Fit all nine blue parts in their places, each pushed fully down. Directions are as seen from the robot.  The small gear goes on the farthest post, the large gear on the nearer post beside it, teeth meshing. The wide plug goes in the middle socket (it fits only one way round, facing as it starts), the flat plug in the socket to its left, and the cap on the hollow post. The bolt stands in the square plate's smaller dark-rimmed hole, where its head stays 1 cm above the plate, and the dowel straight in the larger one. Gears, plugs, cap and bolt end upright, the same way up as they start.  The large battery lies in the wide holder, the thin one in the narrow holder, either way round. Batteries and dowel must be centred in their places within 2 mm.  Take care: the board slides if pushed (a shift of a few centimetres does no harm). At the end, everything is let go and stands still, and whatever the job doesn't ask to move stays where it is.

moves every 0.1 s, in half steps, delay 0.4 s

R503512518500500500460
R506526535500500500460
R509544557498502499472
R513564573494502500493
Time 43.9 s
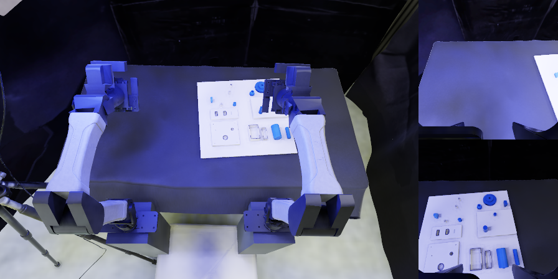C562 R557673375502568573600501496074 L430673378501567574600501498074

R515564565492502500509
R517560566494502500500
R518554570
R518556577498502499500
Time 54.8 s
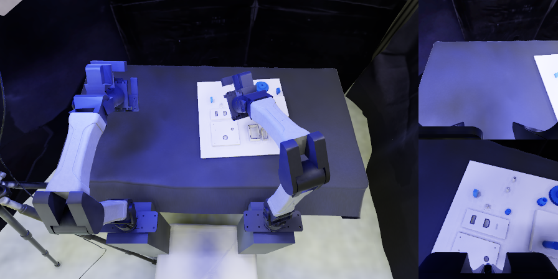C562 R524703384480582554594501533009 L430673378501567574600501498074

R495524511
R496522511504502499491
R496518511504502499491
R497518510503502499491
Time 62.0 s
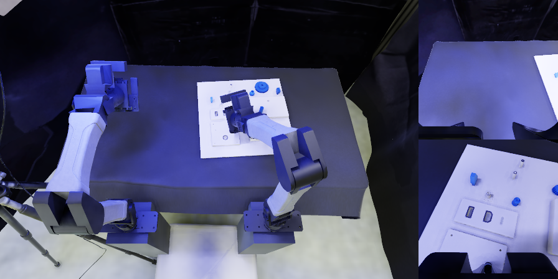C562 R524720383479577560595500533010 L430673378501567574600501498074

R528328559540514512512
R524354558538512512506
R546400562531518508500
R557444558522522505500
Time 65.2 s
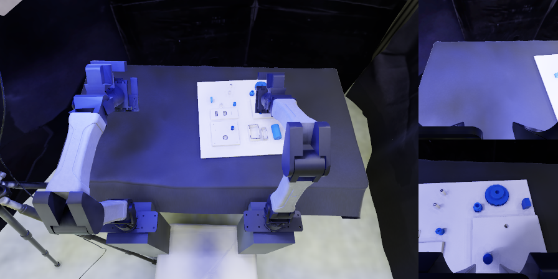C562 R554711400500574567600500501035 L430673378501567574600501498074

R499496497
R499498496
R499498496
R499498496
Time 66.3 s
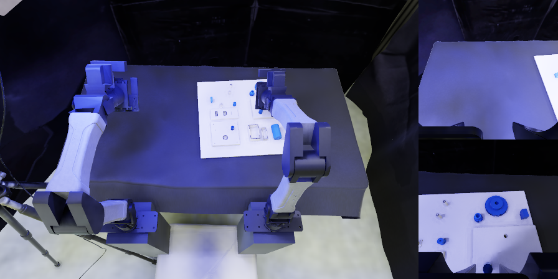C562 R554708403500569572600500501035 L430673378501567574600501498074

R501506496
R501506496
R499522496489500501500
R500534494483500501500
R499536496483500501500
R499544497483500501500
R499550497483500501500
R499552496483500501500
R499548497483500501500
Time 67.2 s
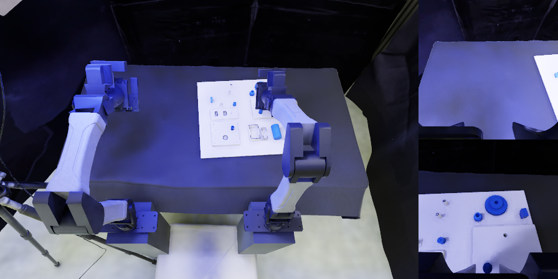C562 R555708403500570571600500500035 L430673378501567574600501498074

R498542499487500502500
R497540501489500501500
R497540501491500501500
R497542501491500501500
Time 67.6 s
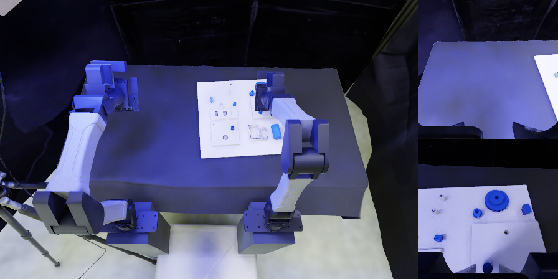C562 R555712402500573568600500500035 L430673378501567574600501498074

R499538502493500502500
R499534502493500502500
R497530503
R497530503
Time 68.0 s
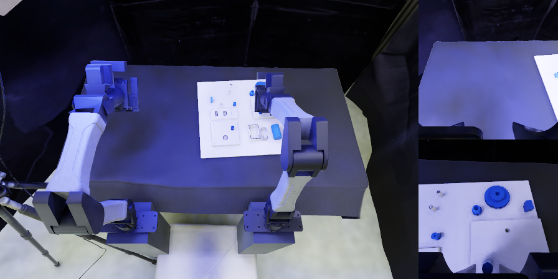C562 R555714402500575566600500500035 L430673378501567574600501498074

R497528503
R497530503
R497524503
R498510506
R498498508
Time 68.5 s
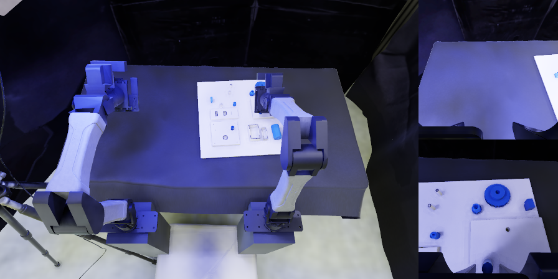C562 R555716402500575566600500500035 L430673378501567574600501498074

R498492508
R498494506
R499496504
R499496504
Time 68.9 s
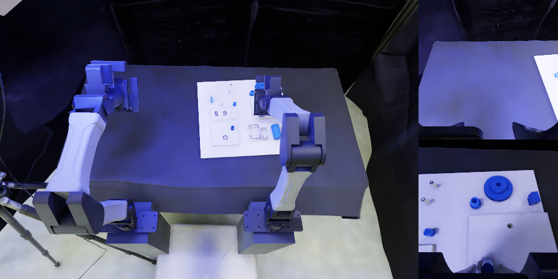C562 R555720401500578563600500500035 L430673378501567574600501498074

R499496502
hold
R499496502
hold
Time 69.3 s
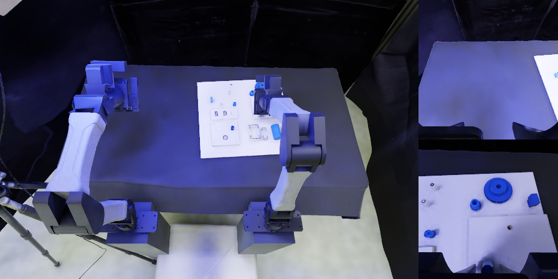C562 R555719402500577564600500500035 L430673378501567574600501498074

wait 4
R501500498500500500464
R501500498500500500464
R501500498500500500478
R501500498500500500487
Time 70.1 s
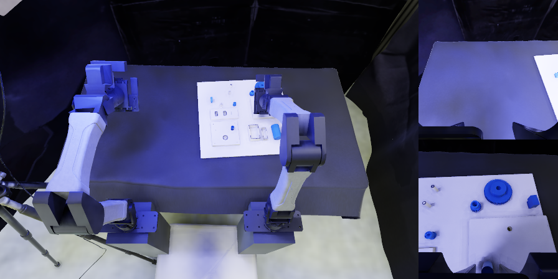C562 R555719403500577564600500500035 L430673378501567574600501498074

R501500498501500498487
R501500498501500498487
hold
hold
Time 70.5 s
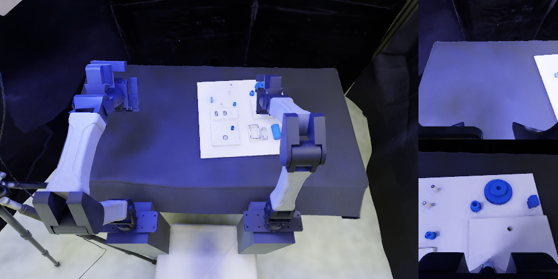C562 R554719403500577564600500500013 L430673378501567574600501498074

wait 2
R499476502506498500490
R500450506513498500490
R500424508521500500490
R499400510527500500490
R501400511527500500490
R502416507523500499490
R490438493511496499490
R479448481501490498490
R459462462492484498490
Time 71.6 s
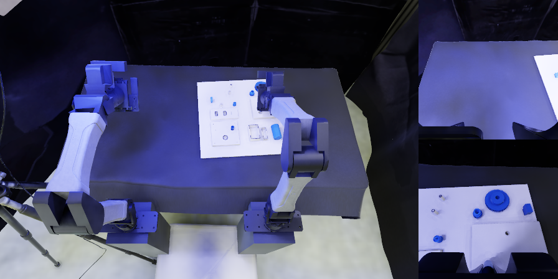C562 R554710404500571570600500500013 L430673378501567574600501498074

R438474445487478496490
R434486442485478495490
R432496435483474495490
R436506430479472493490
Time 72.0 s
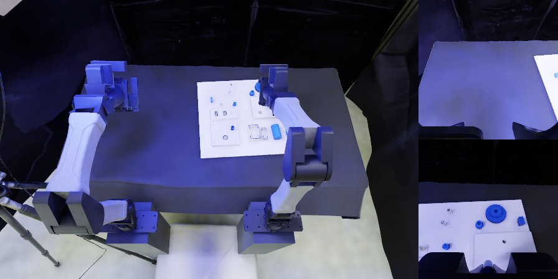C562 R554701404499566575600500501013 L430673378501567574600501498074

R437512426477472493490
R431516420475468494490
R427518417473468494490
R431518418473468494490
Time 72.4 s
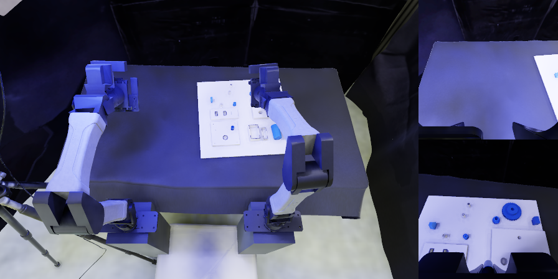C562 R544698399492568573599499512013 L430673378501567574600501498074

R430516415475470494490
R431512418476472495490
R436508423480476496490
R447522433482482497490
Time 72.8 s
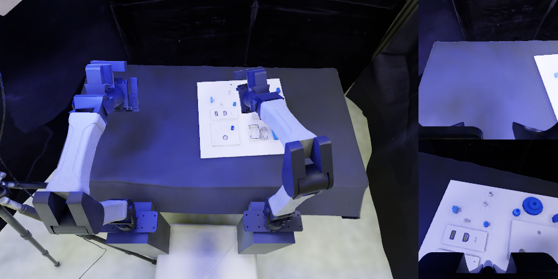C562 R532699391484574566597498526013 L430673378501567574600501498074

R462534442482490497490
R472544449484496497490
R483548455482500497490
R492548464485502495490
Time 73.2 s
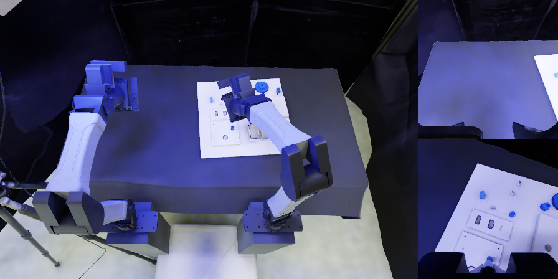C562 R521701382477579557592498540013 L430673378501567574600501498074

R498544479489502496490
R503548482489502495490
R502548486489502495490
R502544488491502495490
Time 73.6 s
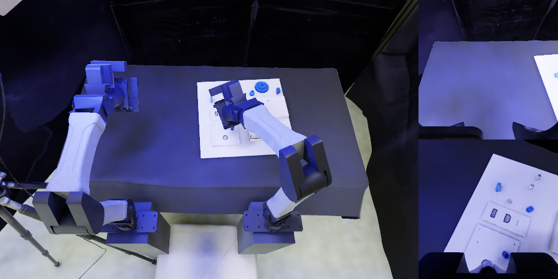C562 R515704377475582552590500544013 L430673378501567574600501498074

R501540490491502495490
R501540490493502496490
R501540490493500496490
R501534490493500496490
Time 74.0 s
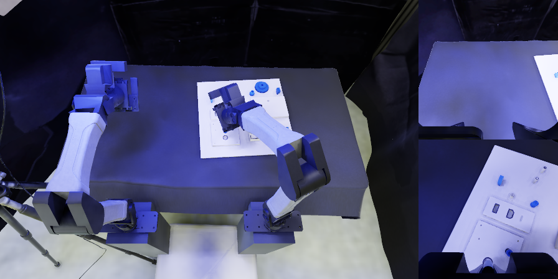C562 R515708375476583550590501543013 L430673378501567574600501498074

R501528490493500496490
R501522490495500496490
R501520490495500496490
R501520490495500496490
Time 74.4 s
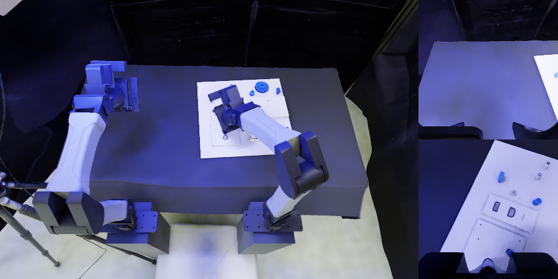C562 R515711375476584549590501543013 L430673378501567574600501498074

R501520490495500496490
R503520490495500496490
R502514492
R503506497
hold
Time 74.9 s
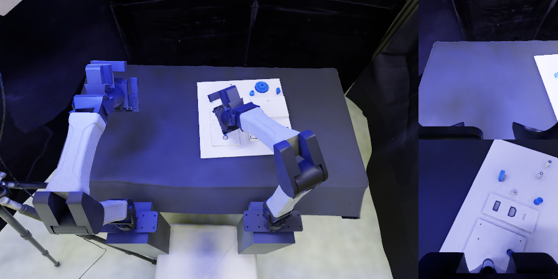C562 R515712375476584548590501543013 L430673378501567574600501498074

hold
hold
R501506498498502499490
R501512498496502499490
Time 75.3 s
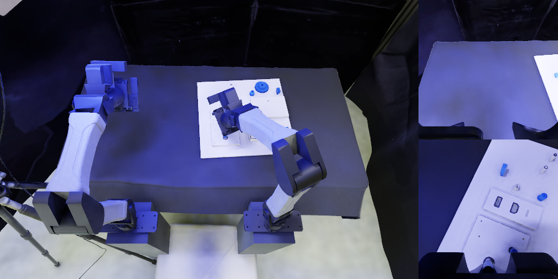C562 R515714374477586546590500544013 L430673378501567574600501498074

R501514498
R501516496494500498490
R501514496
R501516496494500498490
R501516496494500498490
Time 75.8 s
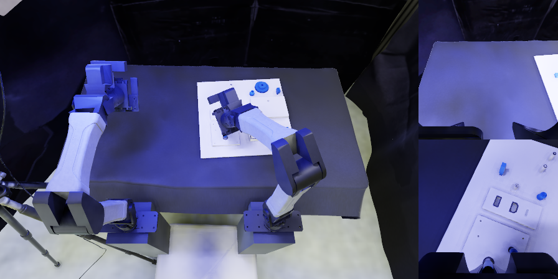C562 R515715374478586546590500543013 L430673378501567574600501498074

R501512498
R501510498
R501508496
R502508494
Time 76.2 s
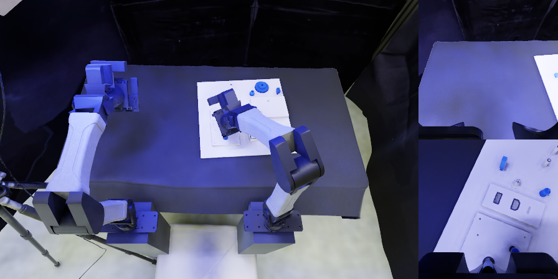C562 R516717374479587544590500543013 L430673378501567574600501498074

R502504494
R502504494
R502502494
R502502494
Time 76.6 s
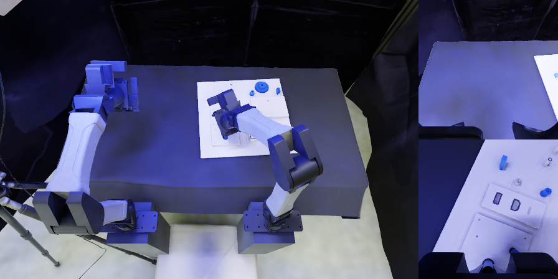C562 R516718374479587544591500542013 L430673378501567574600501498074

R502502494
R502502494
R502502494
R502502494
R502502494
R503502497
R503502497
R503502497
R502502494
R502500494
R501500496
R501500496
R501500496
R501500496
R501500496
R501500496
R501500496
R501506496504500501490
R501512496510498503490
R503518497513500506490
R503518497513500506490
R503518499519500508490
R500520500524498510490
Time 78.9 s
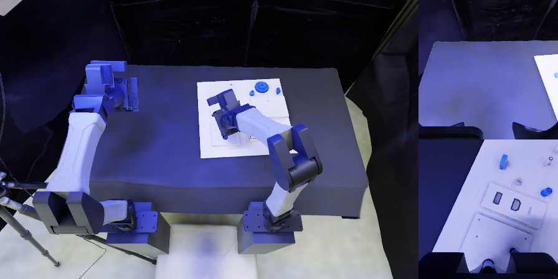C562 R516718374479588544591500542013 L430673378501567574600501498074

R499518502526498512490
R501516504524500512490
R499514504517500507490
R497514503511498505490
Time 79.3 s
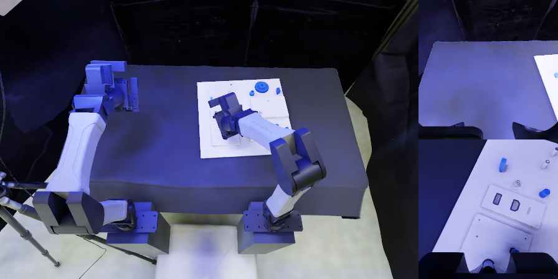C562 R516719374477584549591500542013 L430673378501567574600501498074

R496514505508498502490
R498514506508500502490
R496514505508500502490
R498514506508500502490
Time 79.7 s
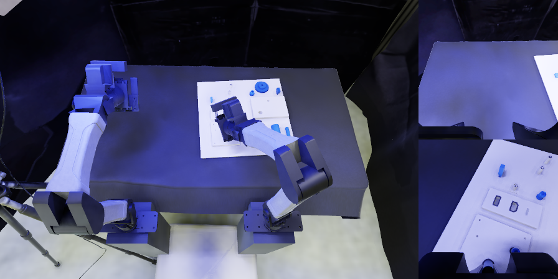C562 R516719373473578556591500542013 L430673378501567574600501498074

R500514506508500502490
R498514506508500502490
R499500502504500501515
R500486500500500500515
R500454500504500501514
R494416513513500506500
R483394543519504508505
R477386562518508510505
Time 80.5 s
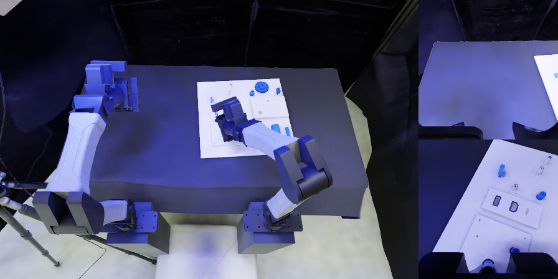C562 R516719372474579556591500542022 L430673378501567574600501498074

R471408587516514509500
R470440597513520506500
R474472590509520505500
R480484592510526503500
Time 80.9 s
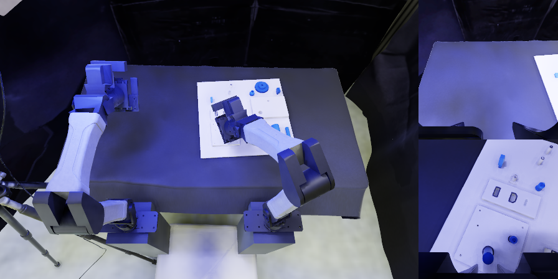C562 R517714370476583551591500542030 L430673378501567574600501498074

R479478600511528504500
R477472608517530505500
R477470614519530506500
R479474615517532505500
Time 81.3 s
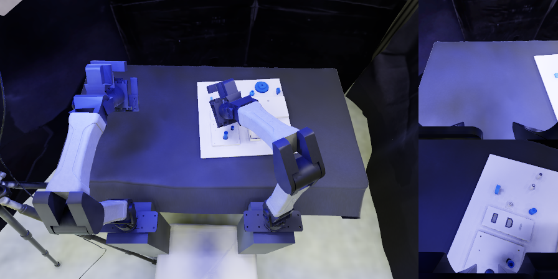C562 R512707381478583551593502537032 L430673378501567574600501498074

R480474611518532503500
R481476614518532503500
R484478612516530503500
R483480608515528505500
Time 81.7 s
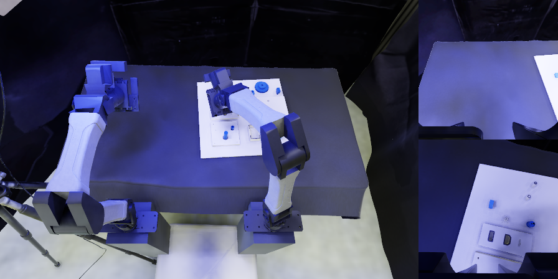C562 R509708393484584552596502527032 L430673378501567574600501498074

R487490595515524505500
R495500578514520502500
R499502571514518502500
R498500568516516503500
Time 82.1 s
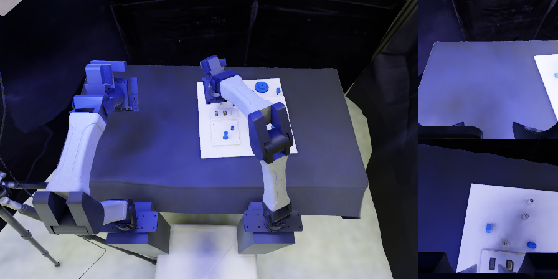C562 R504708406491584554599501515032 L430673378501567574600501498074

R501492559518512503500
R503490551518510503500
R503490545519508506500
R502494547519508506500
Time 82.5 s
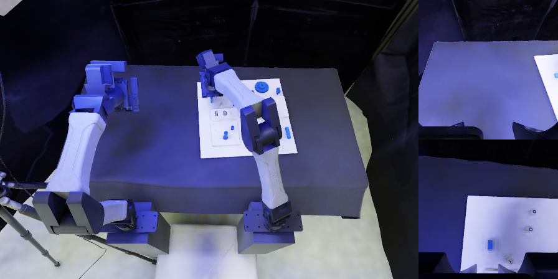C562 R502711414495584554600501509032 L430673378501567574600501498074

R500498546519508506500
R498504546519508506500
R498508546519506506500
R498508547520506504500
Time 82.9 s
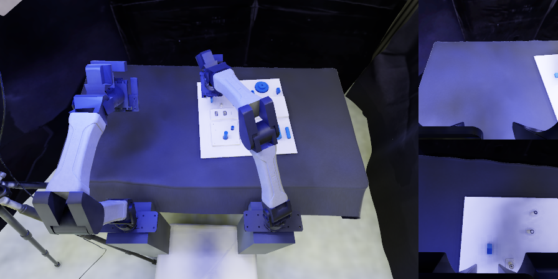C562 R502713415496585553600500507032 L430673378501567574600501498074

R498504547522506505500
R497498549521506507500
R495492549523506507500
R495490551523506507500
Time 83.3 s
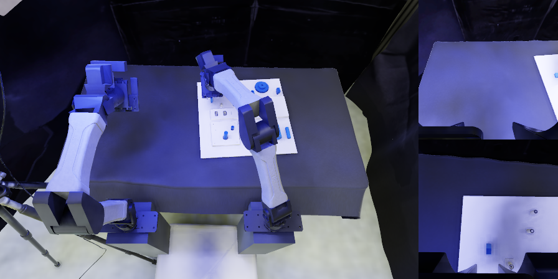C562 R503714415497585552600500507032 L430673378501567574600501498074

R495490551523506507500
R496488547521506507500
R495488542519504506500
R491490535517502505500
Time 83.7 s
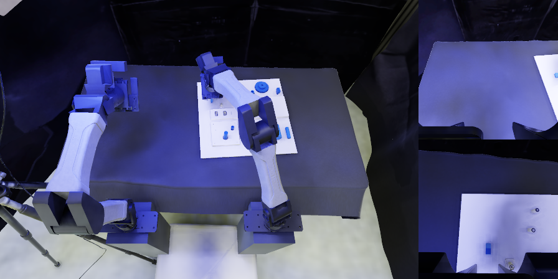C562 R503715415497586552600500507032 L430673378501567574600501498074

R490490526513502504500
R490492518510500503500
R490492512507500504500
R492494506
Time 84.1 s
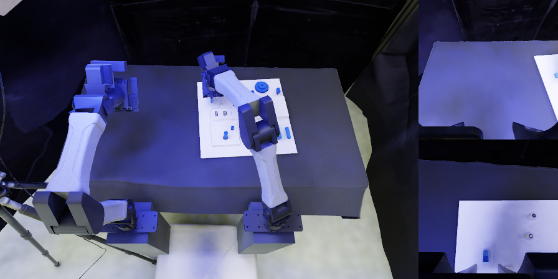C562 R503715418497583556600500504032 L430673378501567574600501498074

R496498501
R497498497
R497500495
R498500493
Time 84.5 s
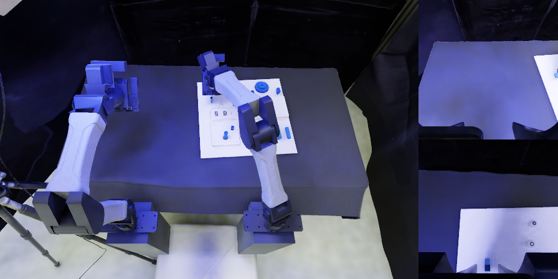C562 R503714421497580560600502503032 L430673378501567574600501498074

R498500493
R497498495
R499494497
R498494499
R498494499
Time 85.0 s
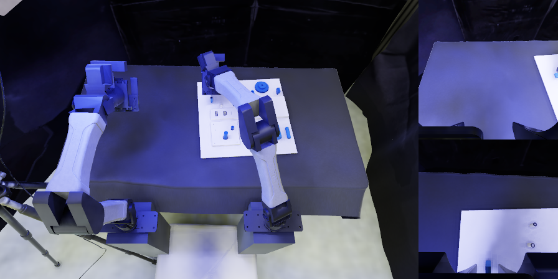C562 R503715421496580560600502503032 L430673378501567574600501498074

R498494499
R498494499
R498494499
R498494499
R497504497496498499500
R497512497492496498500
R497514497493496496500
R497520495493496496500
R500528494491496495500
R500536492491496495500
R500538492489496495500
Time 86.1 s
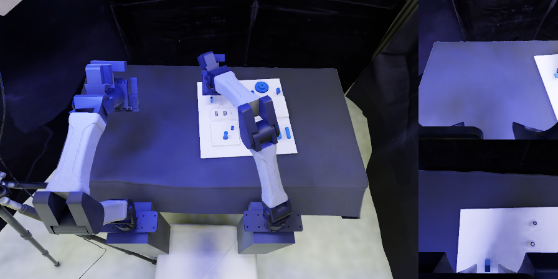C562 R503715421497580560600502503032 L430673378501567574600501498074

R500538492491496495500
R502538492493496496500
R502530492493496496500
R502528492493496496500
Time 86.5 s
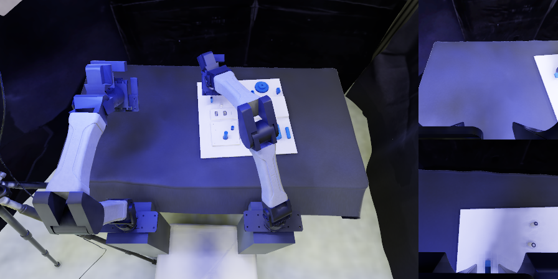C562 R503716421497580559600501503032 L430673378501567574600501498074

R502528492495496496500
R502528492495496496500
R502528492495496496500
R501522496495496496500
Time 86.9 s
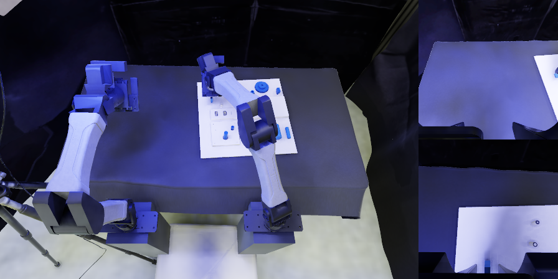C562 R503717421497581558600501503032 L430673378501567574600501498074

R499520497
R498516499
R498508499
hold
R497492501
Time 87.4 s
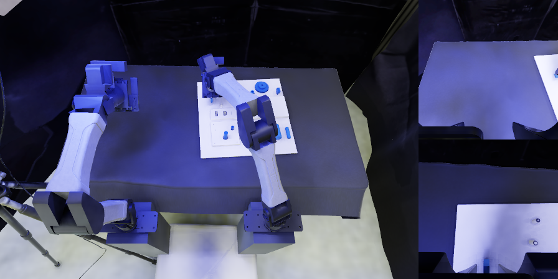C562 R503719420498582557600500504032 L430673378501567574600501498074

R497492501
R497492501
R497492501
R499492504
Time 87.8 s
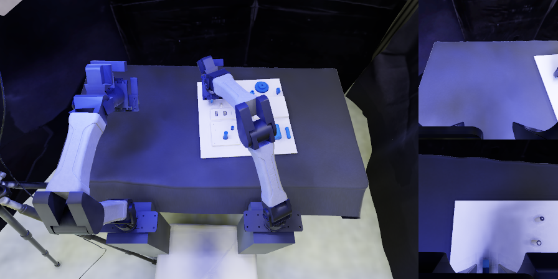C562 R503722420498583556600499505032 L430673378501567574600501498074

R497492503
R499492504
R499494502
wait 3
R501498498500500500468
R501498498500500500468
R501498498500500500482
R501498498500500500493
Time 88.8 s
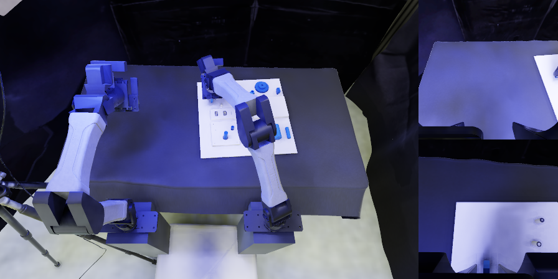C562 R503721420498583556600499505032 L430673378501567574600501498074

R501498498500500500493
R501498498500500500493
hold
hold
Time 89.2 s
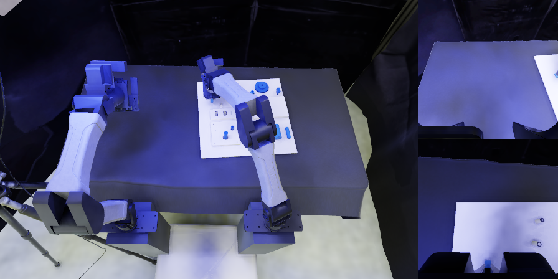C562 R503721420498583556600499505007 L430673378501567574600501498074

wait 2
R500464500503500503493
R499430502507500504493
R502386492510500501493
R502344486515500500493
R500360492516500501493
R506400466514500496493
R518454436506502487493
R528496423497504482493
R527518427499504483493
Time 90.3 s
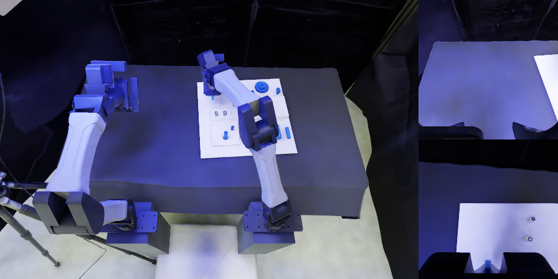C562 R503711419497582557600500506007 L430673378501567574600501498074

R527522441502506486493
R521510465507506490493
R511508497512506495493
R503510518515506498493
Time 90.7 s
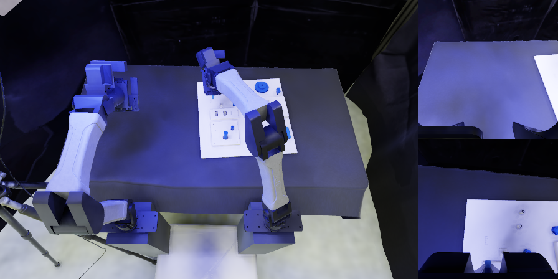C562 R504703409498582558600497507007 L430673378501567574600501498074

R502516520513506498493
R501518517511506497493
R501518517509506499493
R500520515507506498493
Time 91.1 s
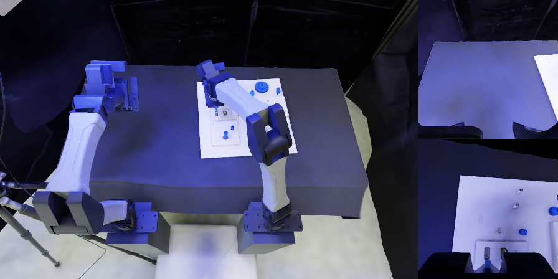C562 R507709400503584554599491508007 L430673378501567574600501498074

R502524513505506497493
R503530511504506495493
R503536509502506494493
R504542508500506494493
